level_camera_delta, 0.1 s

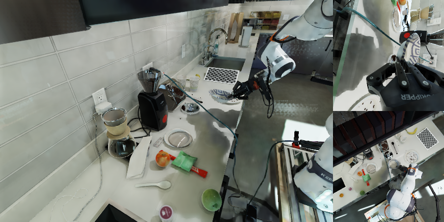R 366 476 842, -84 55 -4, -55 -83 9, 11. Camera 640, -2 55 83, 100 3 0

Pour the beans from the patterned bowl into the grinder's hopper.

R517539516506494497499
